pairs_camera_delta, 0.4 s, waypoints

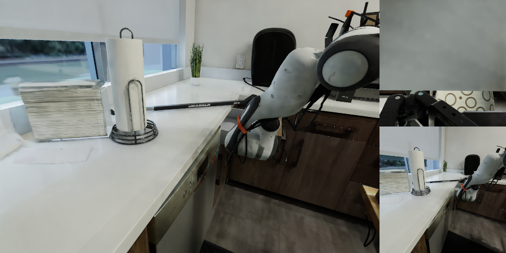R 305 18 978, 8 10 99, -99 -7 8, 84. Camera 309, 3 -91 -40

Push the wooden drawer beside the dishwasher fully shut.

position x=-2 y=+0 z=-38 rotation rx=-0.7 ry=-0.2 rz=+0.1 grip=+1
